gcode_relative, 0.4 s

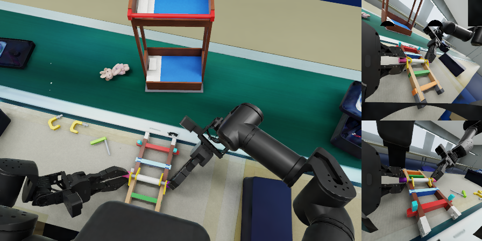R 245 14 36, -74 49 -47, 54 1 -84, 20. L 227 184 41, 53 -69 -50, -72 -5 -69, 22. Camera 126 -43 881, 38 10 -92, 25 -97 0

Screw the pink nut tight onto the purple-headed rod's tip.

T1 G91 G1 X-0.6 Y-0.6 Z-0.2 A-0.2 B0.0 C-0.1 S37.8
T2 G91 G1 X0.1 Y-0.5 Z0.9 A-0.1 B-0.2 C0.0 S0.0
